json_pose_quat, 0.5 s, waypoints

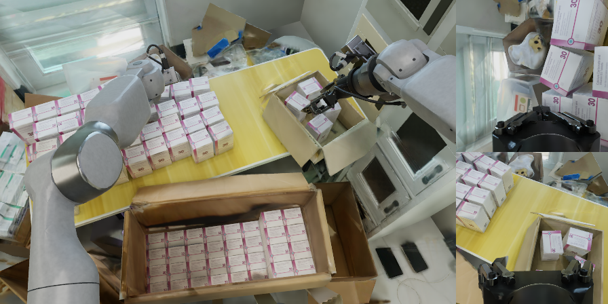R 667 -246 215, 35 35 -87, 70 -72 0, 83. L 824 256 97, 56 26 -79, -75 -26 -61, 0. Camera 119 8 997, 46 -2 -89, -5 -100 0
{"right": {"position": [0.667, -0.246, 0.215], "rotation": [0.097, -0.895, -0.364, -0.237], "gripper": 0.083}, "left": {"position": [0.824, 0.256, 0.097], "rotation": [0.282, -0.777, 0.539, -0.163], "gripper": 0.000}}

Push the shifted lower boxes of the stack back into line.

{"right": {"gripper": 0.084}, "left": {"position": [0.813, 0.252, 0.096], "rotation": [0.279, -0.778, 0.540, -0.160]}}
